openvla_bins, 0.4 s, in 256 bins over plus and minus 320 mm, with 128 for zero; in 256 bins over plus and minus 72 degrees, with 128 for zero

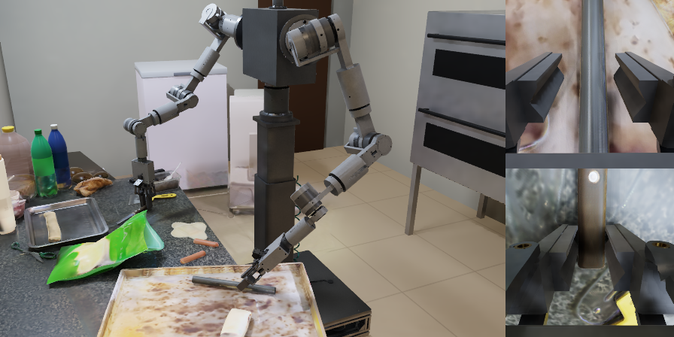R -472 158 2090, 0 94 35, -87 -16 46, 22. L -29 359 1503, -64 65 40, 23 -34 91, 41. Base. Camera 890, 0 -94 -34

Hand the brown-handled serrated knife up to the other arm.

129 120 124 128 127 128 0 128 120 124 128 128 128 148 128 128 128
